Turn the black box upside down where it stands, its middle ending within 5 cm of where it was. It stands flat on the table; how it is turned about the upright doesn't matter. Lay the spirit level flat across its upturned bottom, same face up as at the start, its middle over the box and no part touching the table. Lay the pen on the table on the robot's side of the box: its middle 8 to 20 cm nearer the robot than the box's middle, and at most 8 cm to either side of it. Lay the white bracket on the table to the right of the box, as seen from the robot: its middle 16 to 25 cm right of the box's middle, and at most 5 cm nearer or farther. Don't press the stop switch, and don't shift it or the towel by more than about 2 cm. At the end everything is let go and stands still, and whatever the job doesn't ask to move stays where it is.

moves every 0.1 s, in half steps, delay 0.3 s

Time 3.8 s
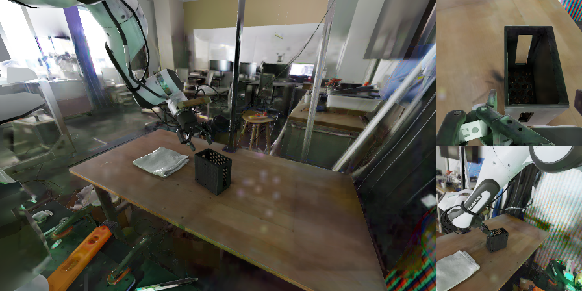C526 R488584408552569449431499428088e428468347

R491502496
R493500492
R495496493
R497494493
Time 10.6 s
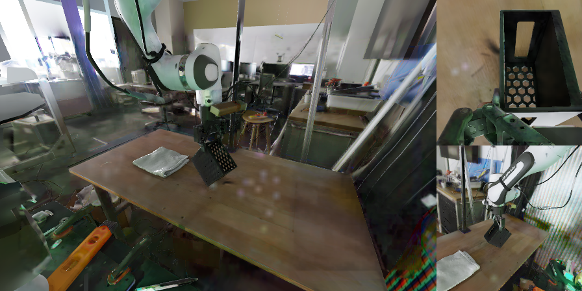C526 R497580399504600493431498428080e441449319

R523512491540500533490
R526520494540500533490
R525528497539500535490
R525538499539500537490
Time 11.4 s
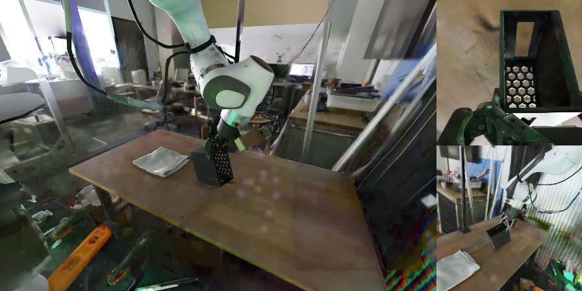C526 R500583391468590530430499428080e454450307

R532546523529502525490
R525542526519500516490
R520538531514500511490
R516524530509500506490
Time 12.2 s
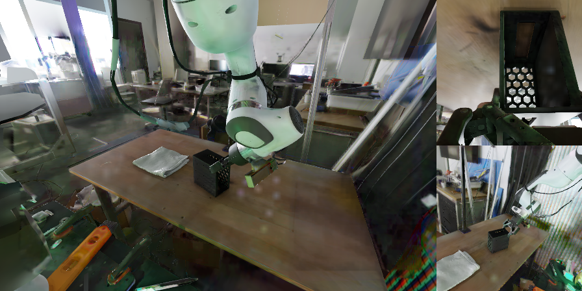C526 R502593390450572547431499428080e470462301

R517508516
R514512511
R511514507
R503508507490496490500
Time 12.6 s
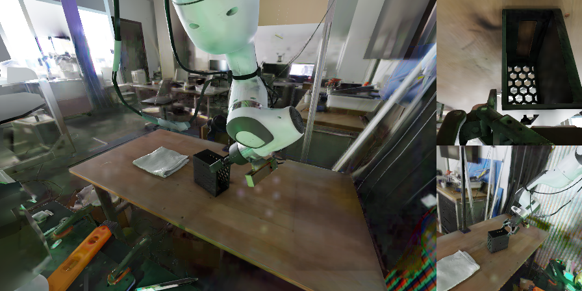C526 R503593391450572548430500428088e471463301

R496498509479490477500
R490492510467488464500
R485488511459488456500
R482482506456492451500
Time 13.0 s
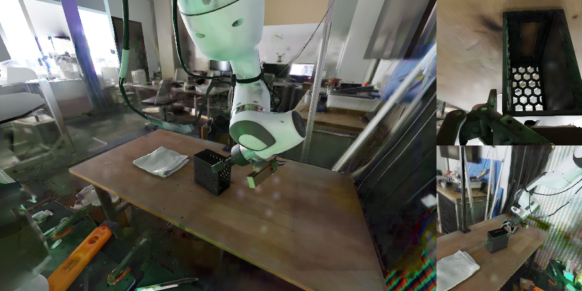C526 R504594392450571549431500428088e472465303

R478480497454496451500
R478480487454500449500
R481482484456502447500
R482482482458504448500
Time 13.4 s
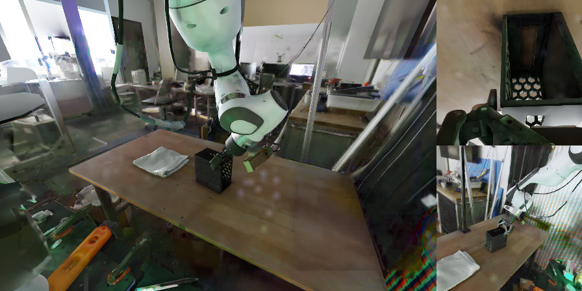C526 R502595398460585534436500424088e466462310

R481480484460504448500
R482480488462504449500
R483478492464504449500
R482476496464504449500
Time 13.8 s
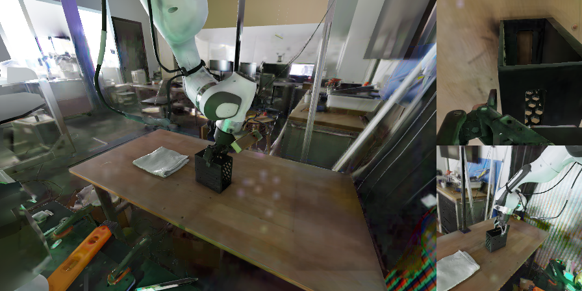C526 R499596400480597514437498423088e455457319

R484476500466502449500
R483474502466502449500
R487474505468502450500
R487476511468504452500
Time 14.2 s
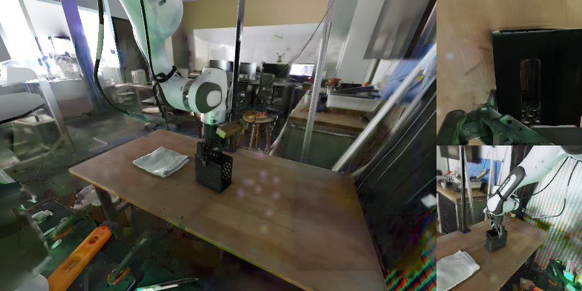C526 R496596400503600494437497423088e444456328

R490482516468504452500
R494490519470502452500
R500494520473502457500
R502496519478500460500
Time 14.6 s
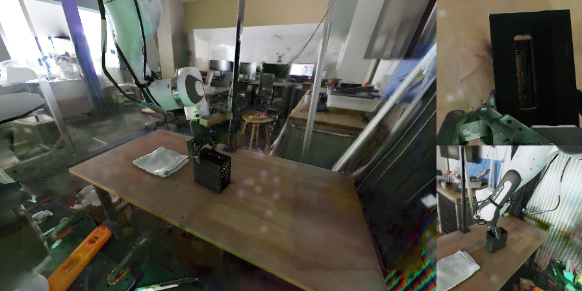C526 R492594401524594476436497423088e434457335

R504496519480500463500
R506494520482500463500
R505492522482500463500
R508490520486500470500
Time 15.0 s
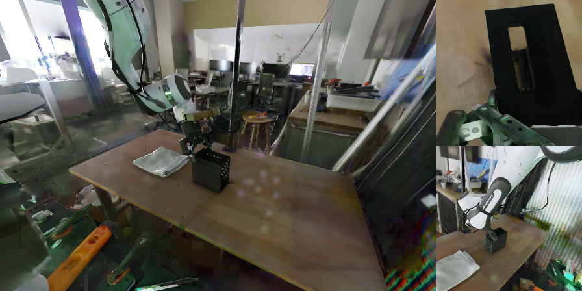C526 R489595402540583462436496424088e427462342

R510490519495500478500
R515488514500500484500
R518484510503500488500
R517482508503498488500
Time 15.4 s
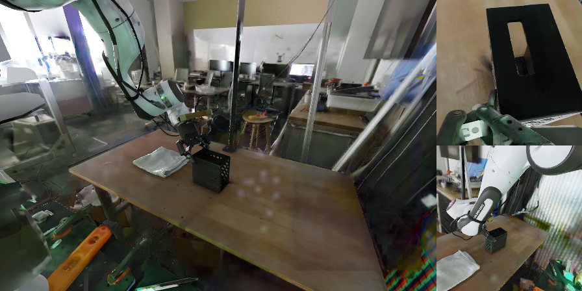C526 R487596403549574453435495424088e423468348

R513482507502498490500
R507484506502498492500
R502488502
R498492502
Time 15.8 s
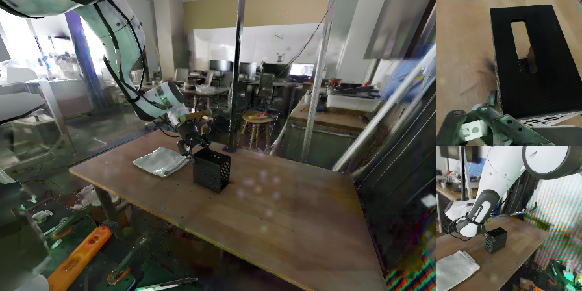C526 R489595404552572453435497424088e423470349

R496494499
R497496497
R499498496
R499498496
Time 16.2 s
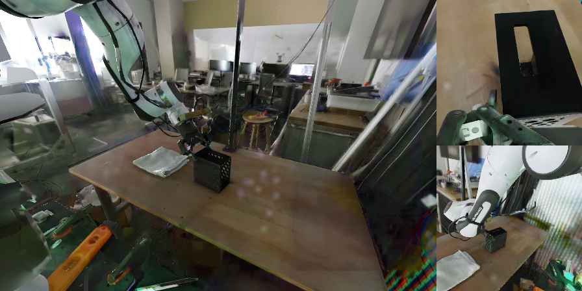C526 R490594405554570454435499424088e422470349

R499498496
R497498495
R497498495
R497500495
R497500495
R497500495
R497502495
R498502498
hold
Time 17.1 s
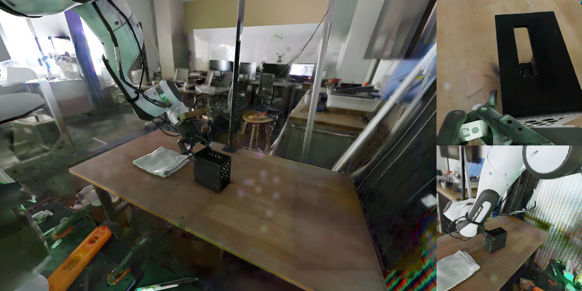C526 R490594405554570454435500424088e422469349

hold
hold
hold
R497504505
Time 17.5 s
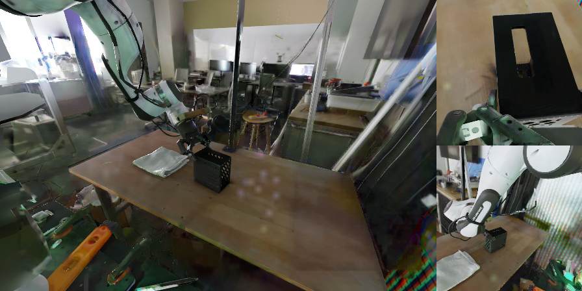C526 R490594404554570453435499424088e422469349

R494508509
R494508509502500500460
R496508507502500500460
R498508508502500500460
R499508506502500500460
R499508506502500500460
R499508506502500500460
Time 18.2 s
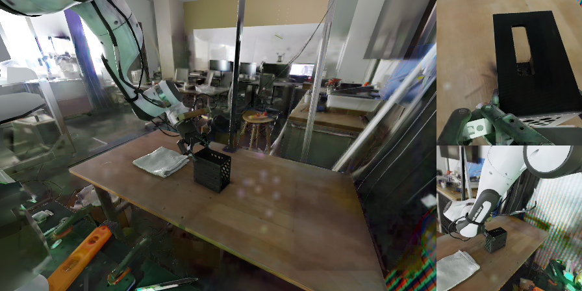C526 R489594405554570454435499424082e422469349

R499508506
R499508506
R502482502510500510490
R506458501516502518490
R510444494526502530490
R512434482530502539490
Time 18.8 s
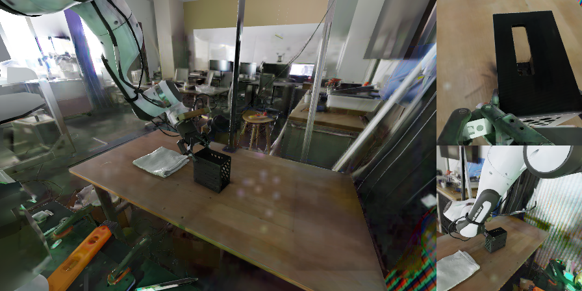C526 R489594405554570454436499424082e422468348

R512436472533502544490
R510440465535500547490
R506450464535500547490
R502456466535500545490
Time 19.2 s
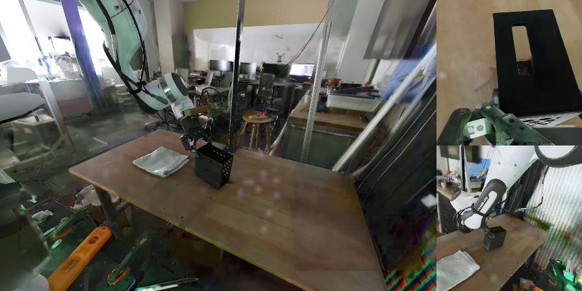C526 R492590407545582463435502424081e426462343

R503464468533498544490
R503470470534498542490
R504476472536498543490
R508480475536498543490
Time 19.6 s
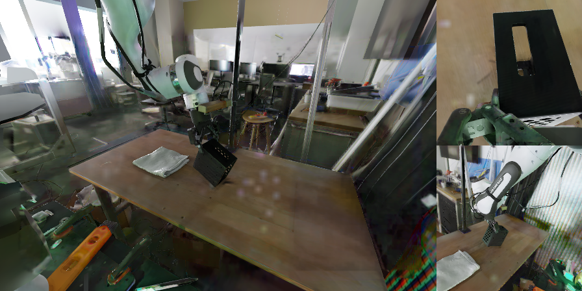C526 R495584404524595480433501425081e433453331

R509484477538496541490
R511488480538496541490
R512494482538496539490
R512498484538498539490
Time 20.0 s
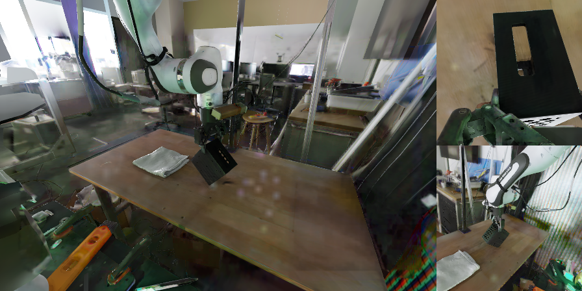C526 R497582400502600497432499426081e438449322

R511506486538498539490
R510512490538496541490
R510522494540496542490
R512526501541496544490
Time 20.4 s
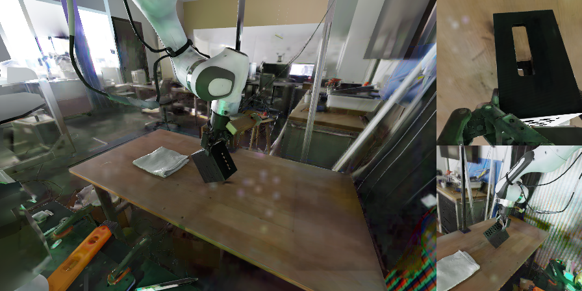C526 R499582397483597516432500427081e445449316

R517530508543496544490
R522534513544496543490
R522534519539498535490
R521532525533498528490
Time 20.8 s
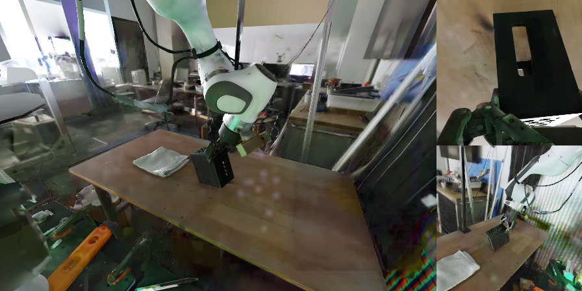C526 R500586392464588532432498427081e454452312

R514526530525498518490
R509522533518496512490
R505514532513496507490
R502506529511496505490
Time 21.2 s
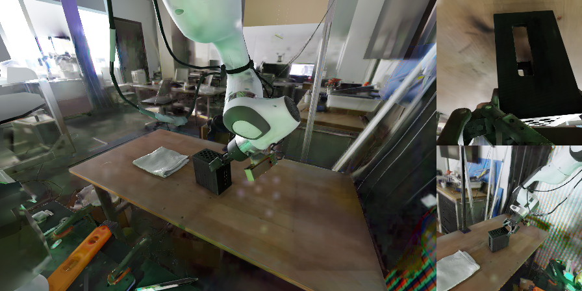C526 R502592389451576544431498427081e464459309

R503500523509496504514
R504500519509498504508
R504500517509498504508
R504500517509498504500
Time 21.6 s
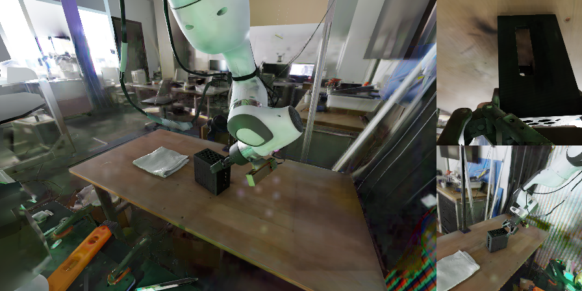C526 R503595391449573545432498427080e468463309

R505500513507498504500
R504502509
R516484493
R526468477
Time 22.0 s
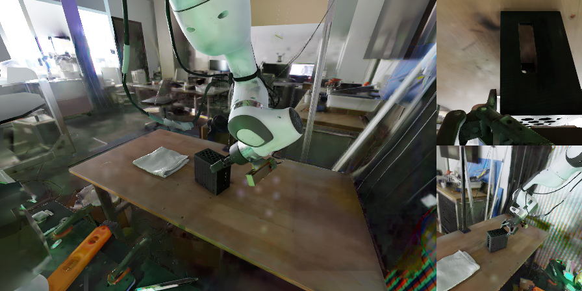C526 R502595393448572547432499427088e468464310

R536452465
R540442458
R534432450
R524428448495498497500
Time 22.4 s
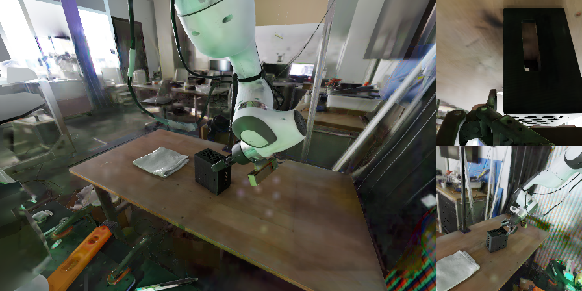C526 R504593393447570548432500426088e469465309

R510424447493496496500
R498424446493496496500
R492444455491498496500
R486466462490498498500
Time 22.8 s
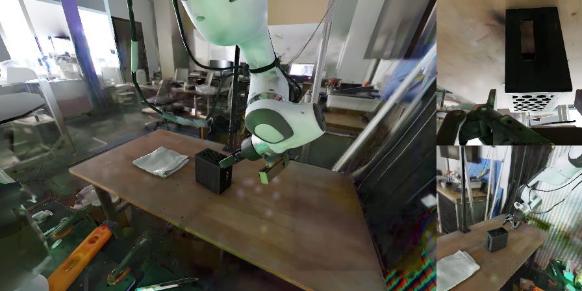C526 R511585389447568551432501427088e469462306

R479484467488500497500
R478496469488500499500
R478498469488500499500
R482498471488500499500
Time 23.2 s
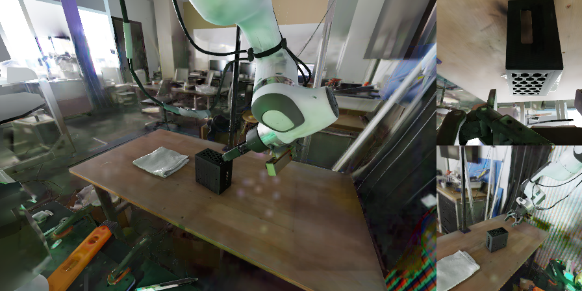C526 R513577387448568551432503426088e466459304

R485494474490500498500
R492494482493500496500
R496496491
hold
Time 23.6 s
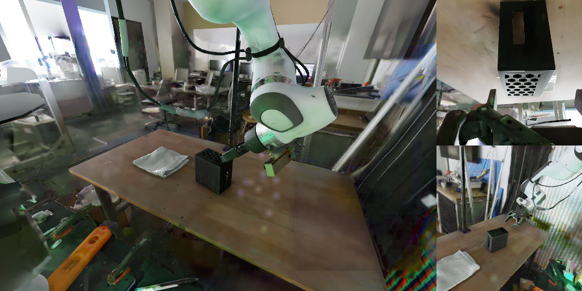C526 R511578385447569549433501426088e465458304

R504504501
R503508503
R503508505
R503506505
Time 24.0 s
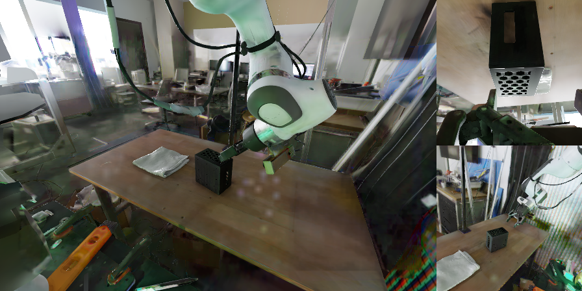C526 R510576383448571547433500426088e463455303

R503504507
R503504507
R503504505
R503504505
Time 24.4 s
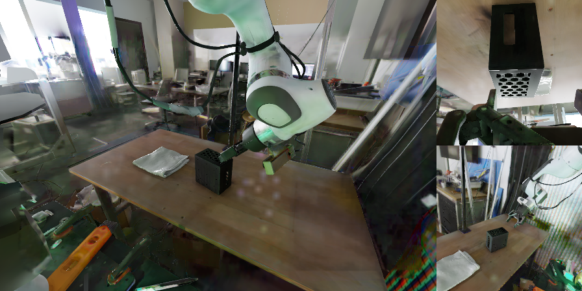C526 R510576383448571547433500426088e463455303

R503504503
R505502503
R505502503
R505500503
R505500503
R503498503
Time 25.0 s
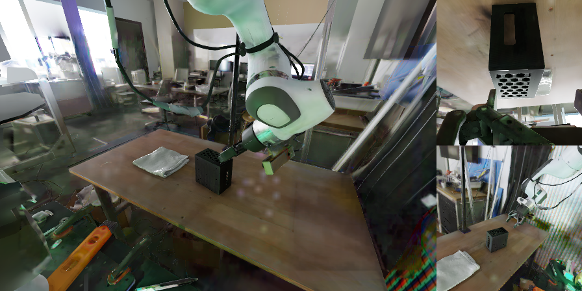C526 R510577383448571547433500426088e463455303

hold
hold
hold
hold
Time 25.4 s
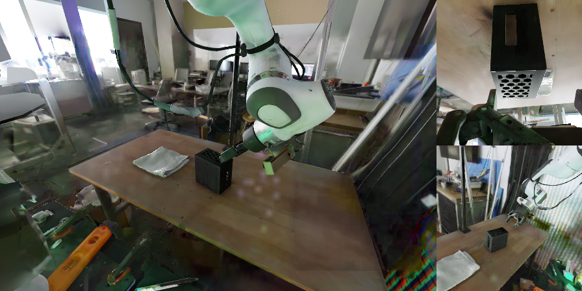C526 R510577383448571547433500426088e463456303

hold
R497500497e500500498
R494504490495502503500e498498498
R488508479491504504500e497496497
R483512466482506506500e491490496
R474518449474510508500e485486495
R466520433465514509500e477478493
R458522421459516509500e469472491
